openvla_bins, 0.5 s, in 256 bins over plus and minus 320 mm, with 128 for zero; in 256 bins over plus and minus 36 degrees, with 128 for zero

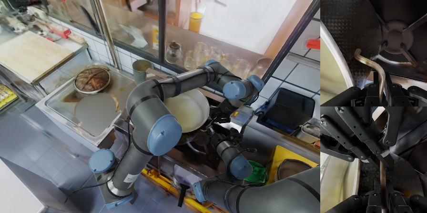R 253 108 929, -19 -44 88, 49 73 47, 9. L 279 84 946, -43 62 66, 81 58 -1, 9. Camera 1006, 0 -59 -81

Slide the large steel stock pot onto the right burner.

130 129 127 128 128 128 0 130 129 127 128 128 128 0
